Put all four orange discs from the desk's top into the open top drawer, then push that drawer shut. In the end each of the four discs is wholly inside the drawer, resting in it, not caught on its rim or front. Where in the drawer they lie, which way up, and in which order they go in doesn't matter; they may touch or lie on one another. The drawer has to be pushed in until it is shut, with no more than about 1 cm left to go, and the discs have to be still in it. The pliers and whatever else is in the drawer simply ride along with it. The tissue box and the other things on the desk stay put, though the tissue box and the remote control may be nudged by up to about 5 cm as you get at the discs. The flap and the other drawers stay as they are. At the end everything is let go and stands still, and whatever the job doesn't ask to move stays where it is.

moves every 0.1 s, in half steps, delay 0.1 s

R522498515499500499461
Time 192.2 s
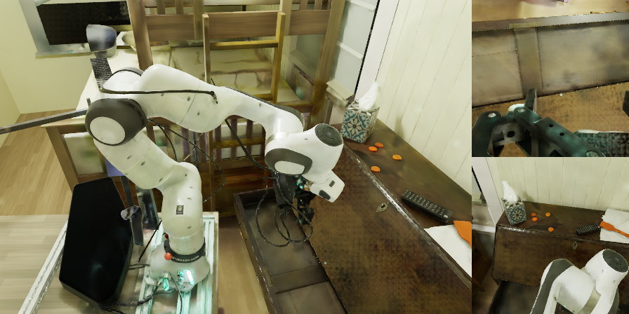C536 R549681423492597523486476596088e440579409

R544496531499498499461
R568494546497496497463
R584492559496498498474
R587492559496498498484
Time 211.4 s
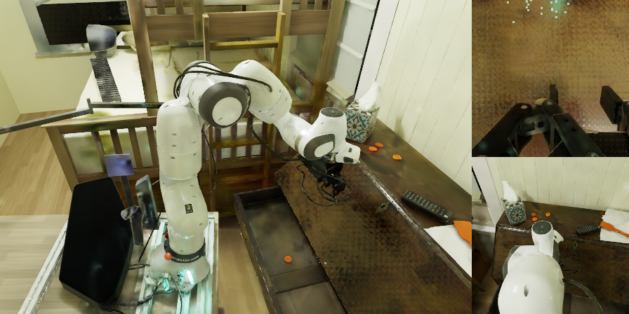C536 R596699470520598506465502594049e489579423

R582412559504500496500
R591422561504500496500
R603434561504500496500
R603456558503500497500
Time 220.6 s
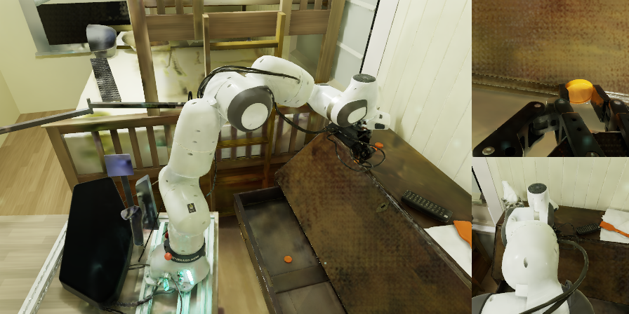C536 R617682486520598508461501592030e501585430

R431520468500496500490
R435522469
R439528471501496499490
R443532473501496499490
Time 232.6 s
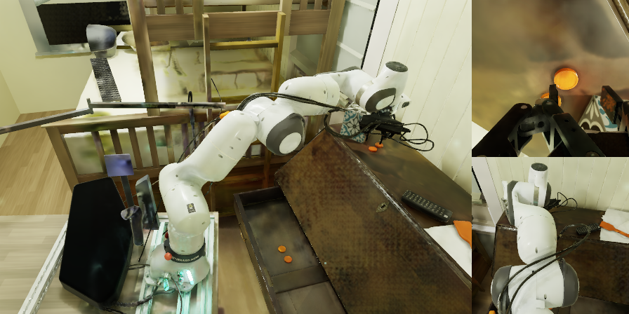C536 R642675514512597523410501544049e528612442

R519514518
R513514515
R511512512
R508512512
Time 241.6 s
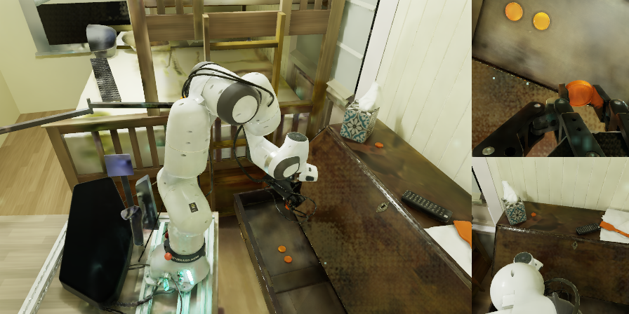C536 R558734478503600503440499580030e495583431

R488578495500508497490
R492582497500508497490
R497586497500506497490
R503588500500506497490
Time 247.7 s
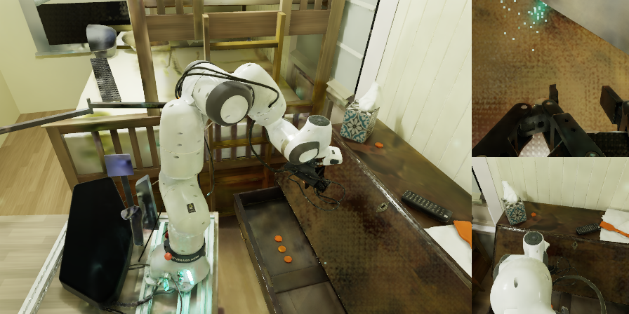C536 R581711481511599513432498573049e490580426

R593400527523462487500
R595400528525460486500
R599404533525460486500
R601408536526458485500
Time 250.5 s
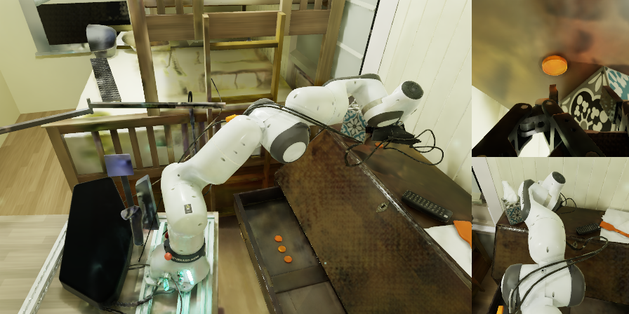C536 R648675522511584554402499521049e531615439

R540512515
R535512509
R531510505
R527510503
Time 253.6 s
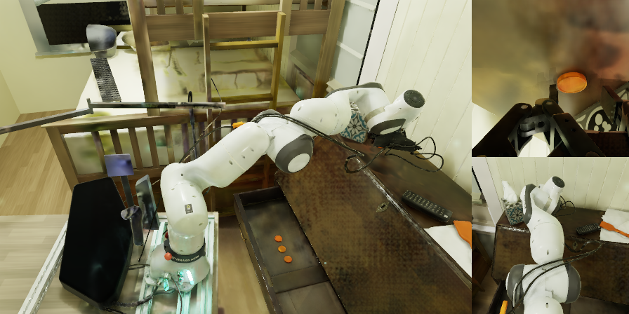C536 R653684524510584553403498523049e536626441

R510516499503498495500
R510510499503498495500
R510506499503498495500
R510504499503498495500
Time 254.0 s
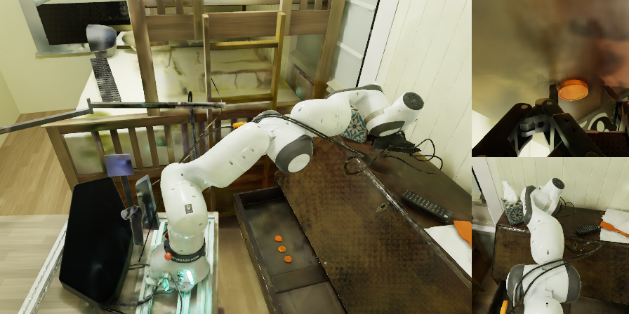C536 R653686524510584553403498522049e536626441

R510504502503500495500
R510504502503500495500
R507504502
R504502502
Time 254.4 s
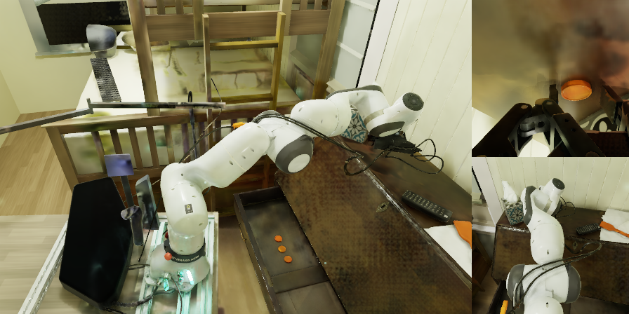C536 R654686524512584553403499522049e536626441

hold
hold
hold
hold
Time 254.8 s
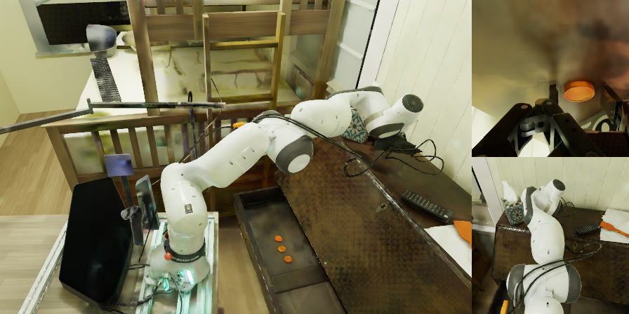C536 R654686524512583554403500522049e536626441

hold
hold
R499500499500500500460
R499500499500500500460
R499500499500500500460
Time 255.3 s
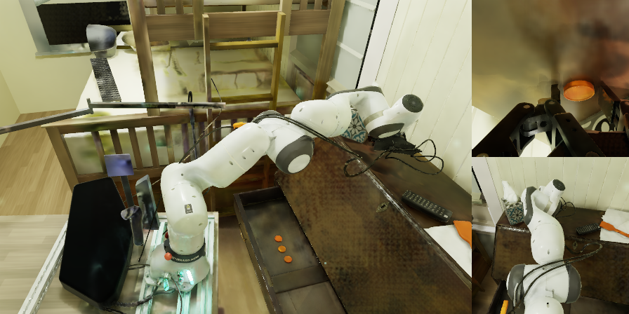C536 R655686524513583555403500523035e536626441

R496502498499498501465
R494504500499498501471
R494504500499498501471
R494504500500498503471
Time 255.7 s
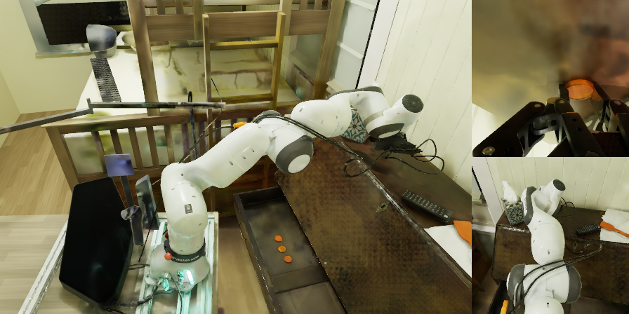C536 R655686524513583555403500522030e536626441

R494504500
R496504498
R496504498
R496504498
R495476497
R493448495
R470426476
R451410458
R428426441499510501490
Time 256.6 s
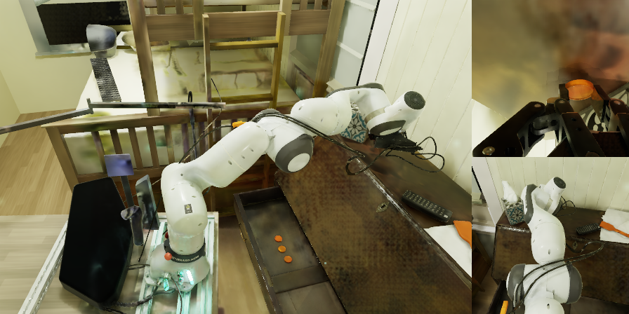C536 R653682523511583555402499521030e534622440

R413450430497516503490
R411472430494520502490
R406486428493524504490
R407492425491528505490
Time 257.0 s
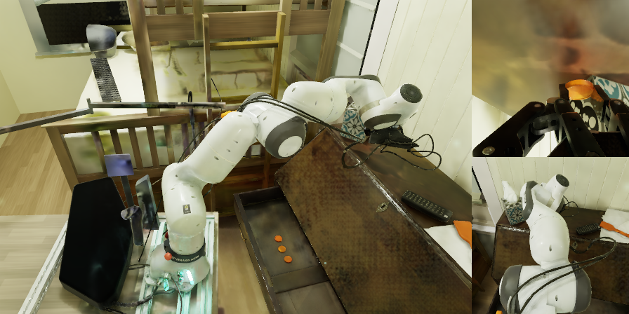C536 R643674516511583554403497525030e526606434

R412490426493532504490
R417490422491536505490
R418492417493538507490
R424492421493540507490
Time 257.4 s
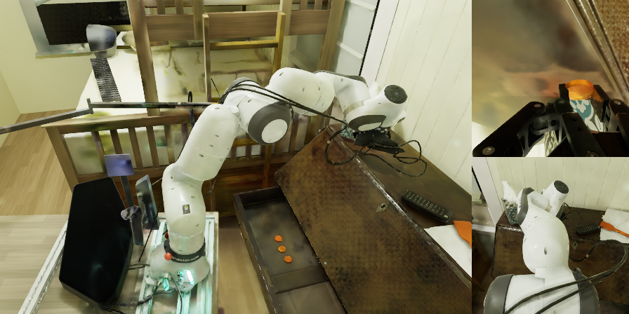C536 R629675506513587548407493537030e513593430

R427498421493542507490
R429502421491544505490
R436502425493542504490
R438508424490542504490
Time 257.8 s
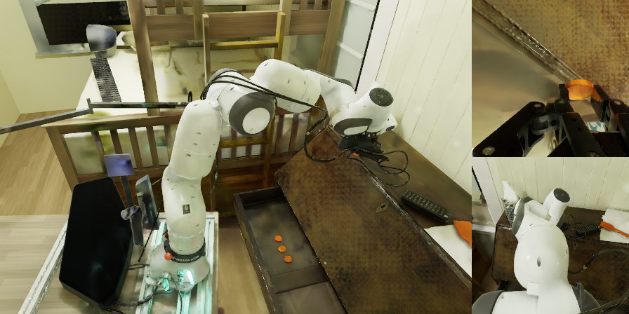C536 R620678497515589544415489551030e504586427

R441512422488544505490
R450510429489540502490
R453514429489540502490
R456518429490542504490
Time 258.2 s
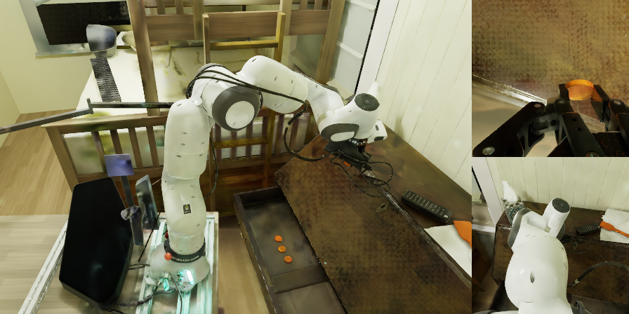C536 R609683486516592536427487567030e494581424

R463516437491538502490
R467520436491540502490
R467524433489542502490
R474518440490538501490
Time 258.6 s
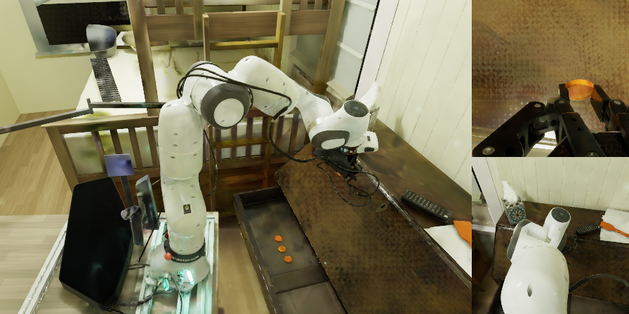C536 R602689476516595528441486579030e489579422

R474522440490540501490
R472524439491542502490
R478520442491538502490
R477522438491538502490
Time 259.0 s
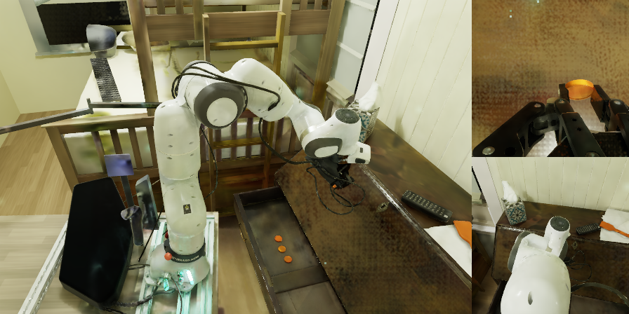C536 R596695469515596522454487588030e487578421

R477524435490540501490
R479522438492538500490
R477524438492538500490
R474526435492538500490
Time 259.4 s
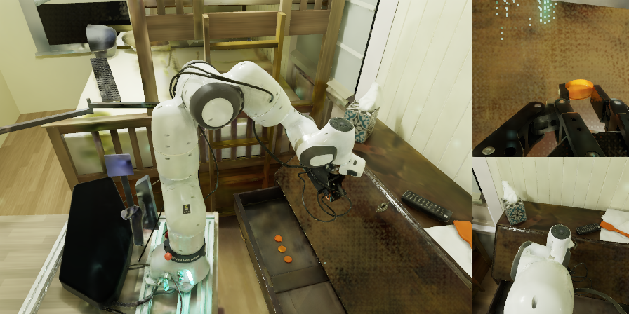C536 R589703459512598514472490596030e485578420

R477526435492536500490
R476528433492536500490
R476530433492536500490
R477528435492536500490
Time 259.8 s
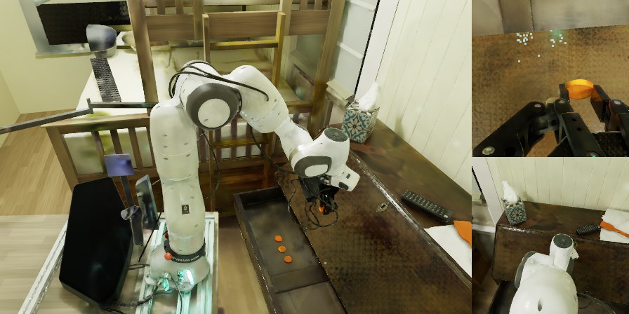C536 R584710450509599509487493599030e485578419

R476530433492534500490
R476530433493532498490
R478530436493530498490
R477532435493528498490
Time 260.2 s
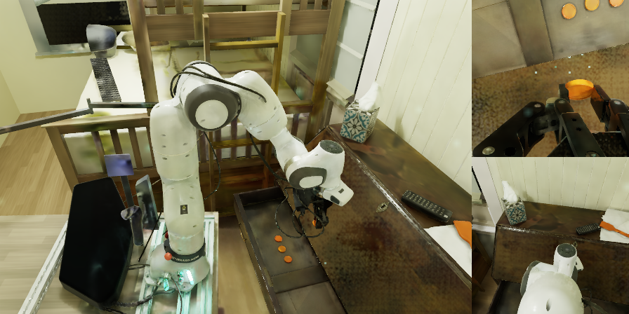C536 R576718440505600504502496600030e485578418

R478534434493526495490
R481536437493524495490
R481540437495516494490
R482544435496510493490
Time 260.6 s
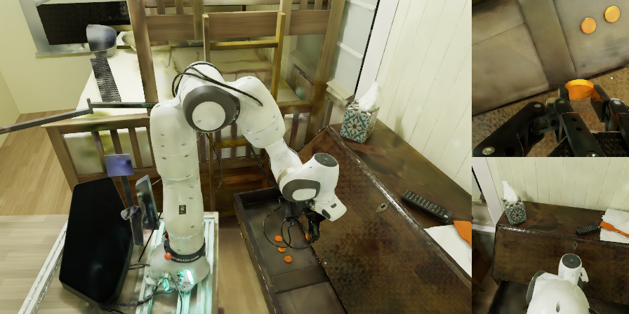C536 R569725429502600500514500599030e486578416

R485544438498508491490
R485550438499504493490
R488554438499500493490
R491556439499500493490
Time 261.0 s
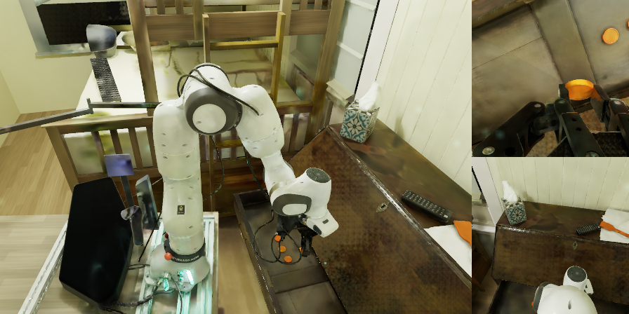C536 R562733420502600499517500599030e489579415

R493562442499500493490
R498568443500500492490
R502568448500500492490
R504576451499500493490
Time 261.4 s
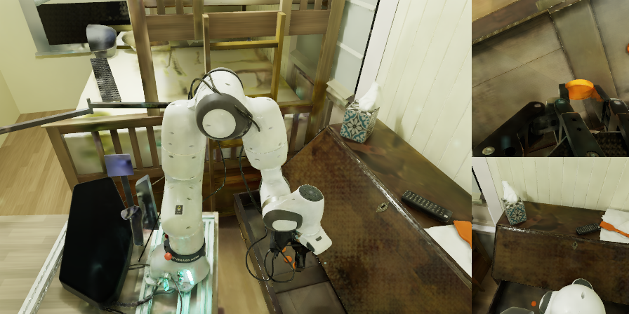C536 R557743411502600500517500599030e498582414

R508582455499500493490
R512582460499500493490
R516588464499500493490
R525590467499500493490
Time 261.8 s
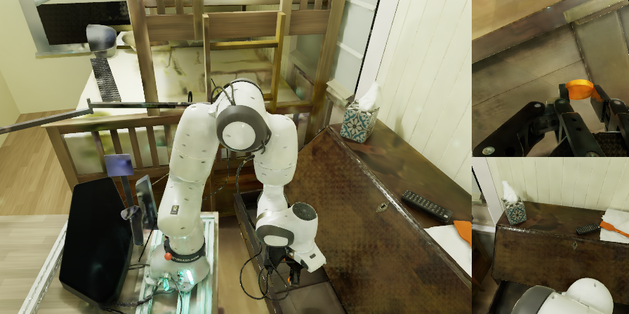C536 R553753405502600499517500599030e508587411

R533588471499500493490
R538570480500500492490
R541562483500500492490
R541554485500500492490
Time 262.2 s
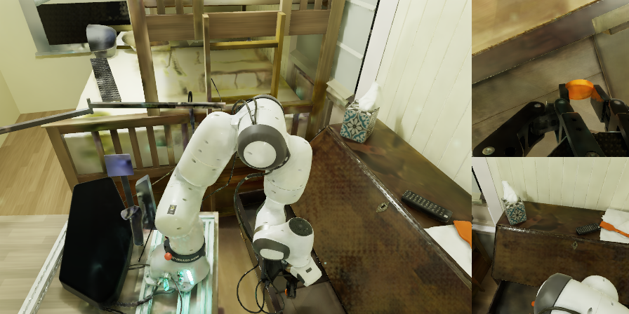C536 R552765401502600499517501599030e520597407

R540548488500500492490
R539542489500498492490
R540536491500498492490
R539530492500498492490
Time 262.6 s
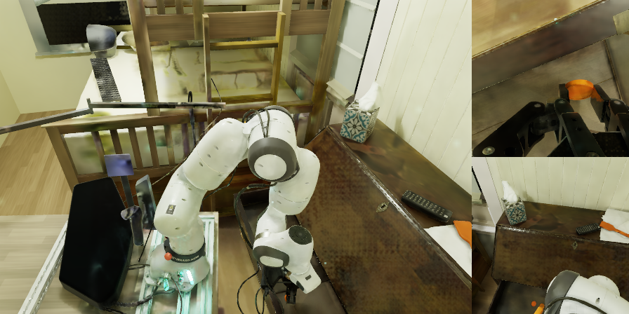C536 R552771400501600499518500598030e526603405

R539526492500498492490
R539524492500498492490
R539524492500498492490
R537522494499498490490
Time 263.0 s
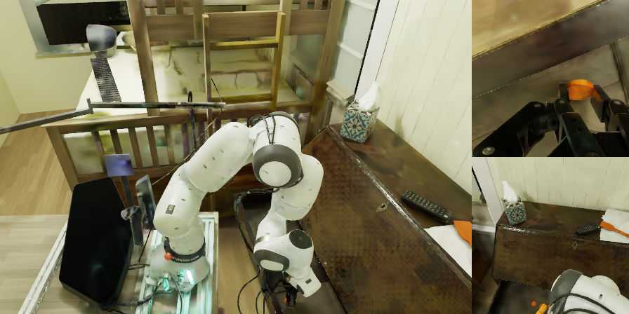C536 R552774399501600499517500598030e528606404

R537516494499498490490
R536512495500498492490
R536506495500498492490
R536504495500498492490
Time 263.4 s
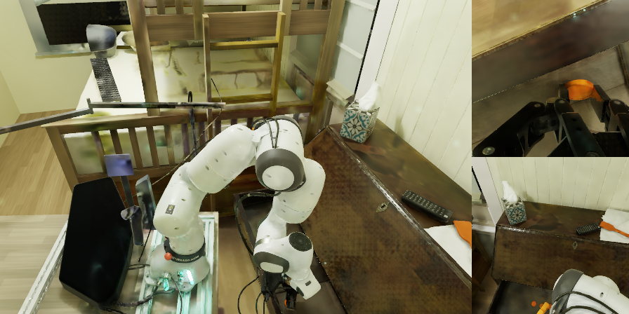C536 R553776399501600499517500598030e530608403

R534502496500500492490
R534502496500500492490
R530502497499500493490
R518504500
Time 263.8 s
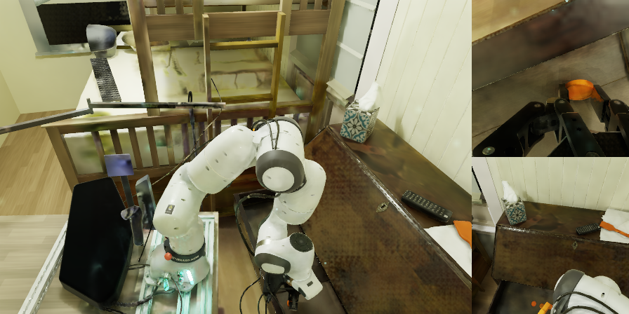C536 R555776398504600499517500599030e530608403

R510502502
hold
hold
hold
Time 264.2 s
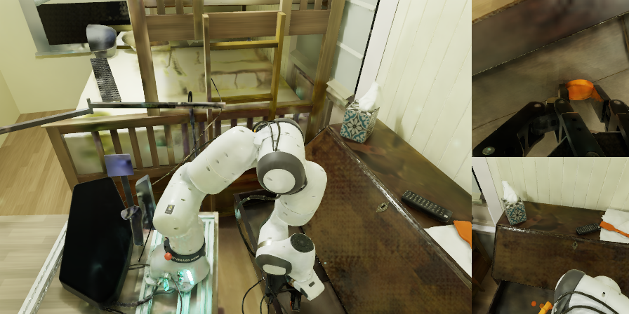C536 R557776398505600499516500599030e530609402

hold
R499500501500500500519
R499500501500500500519
R497500500500500500519
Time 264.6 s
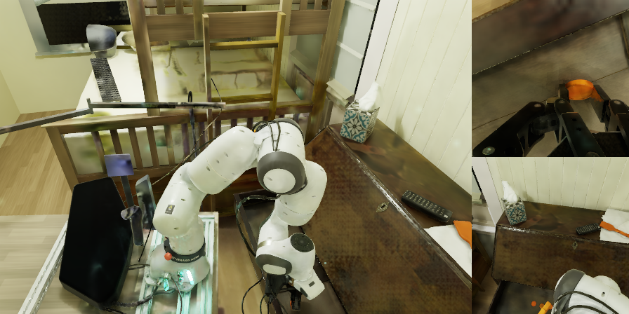C536 R557776398505600499517500599037e531609403

R499500499500500500511
hold
hold
hold
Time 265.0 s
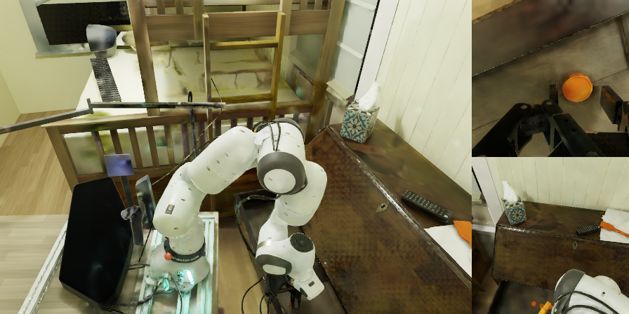C536 R557776398506600499517500599049e530608403

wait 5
R497472497
R495446497
R490420498500498503500
R482400498
R473388500499492511500
R466384498501486516500
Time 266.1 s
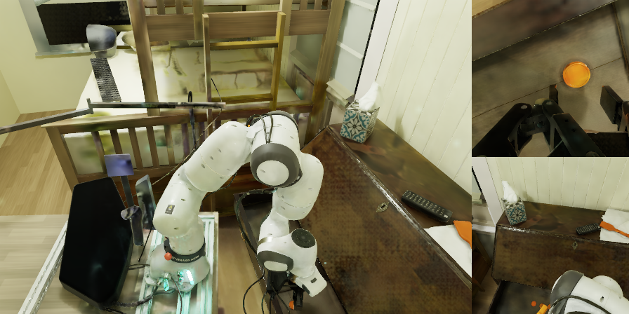C536 R558768398506600499516500599049e523601404

R453388496499478520500
R441394494499472523500
R423412488500468524500
R409428488500466527500
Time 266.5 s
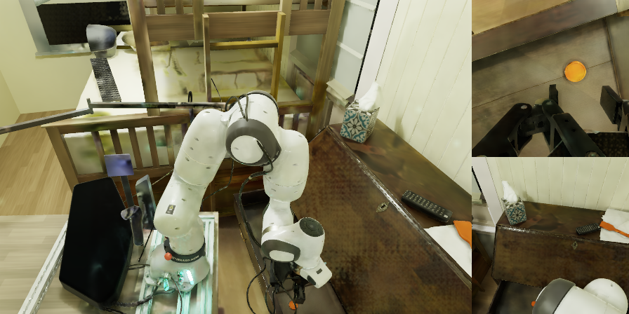C536 R554755396496600498506502600049e511590406

R399448486500466527500
R395464484500466527500
R395476484501466526500
R396482486503468524500
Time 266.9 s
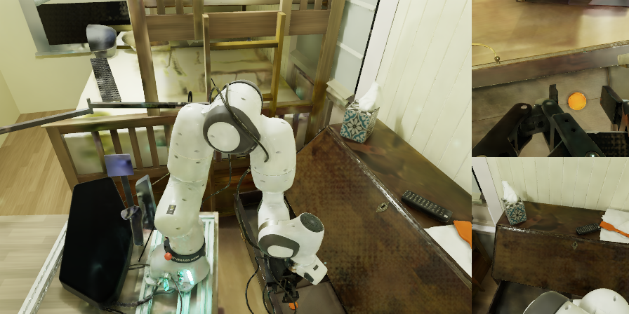C536 R541751393484599496490503599049e502584406

R399486483502472520500
R400490484502476517500
R414510488502484511500
R428530492504490507500
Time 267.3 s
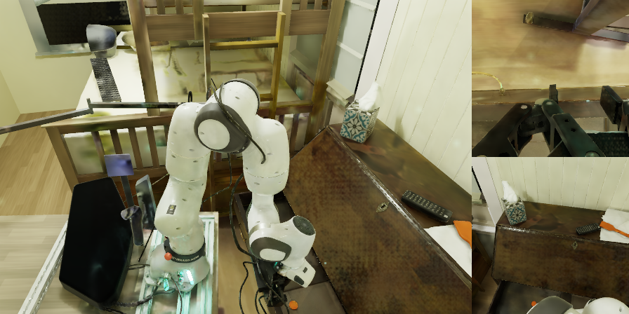C536 R527751389476597493479502598049e501584405

R463550498503494503500
R490570504
R518562511
R539548514
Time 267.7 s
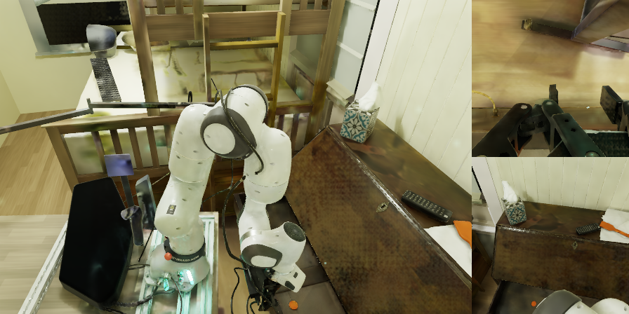C536 R523757389476597494478500597049e505586404

R550530514
R554516516
R550508517
R547504517
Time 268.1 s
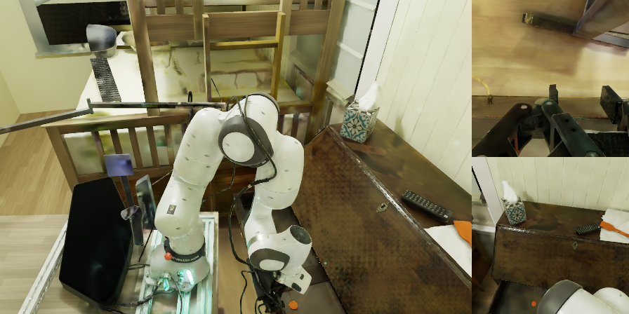C536 R530761390477597494476501597049e512591404

R557504519501502501500
R579504523503502495500
R603506529505502482500
R618506534509502474500
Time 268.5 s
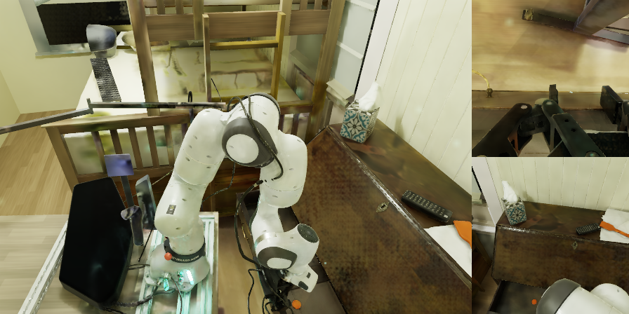C536 R537761392478597494476501597049e514592404

R617506532510500469500
R617508532511500464500
R617508532512500460500
R596506527510500467500
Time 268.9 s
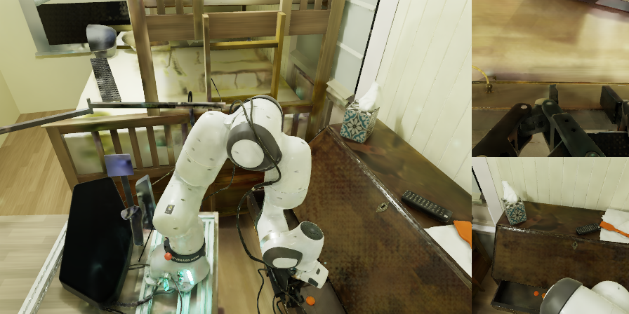C536 R551762396494600498477501597049e516594403

R599506527511498464500
R605506527511498461500
R594506524509498465500
R601506526509498465500
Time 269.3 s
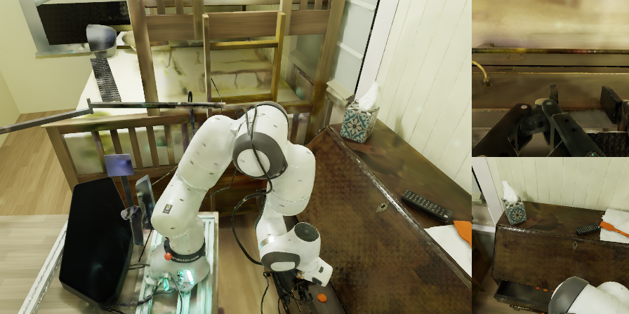C536 R562762399511599502478500598049e519597400

R606506526508498466500
R607504527509498468500
R588504521506496476500
R581504519505496482500
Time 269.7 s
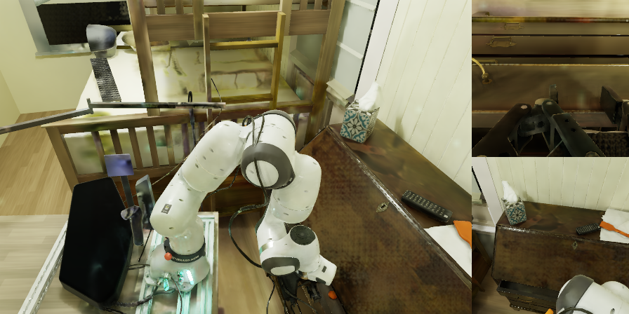C536 R573762402525597506478500598049e523602398

R573504516502498487500
R567502515502498490500
R564500515502498490500
R560500513500500492500
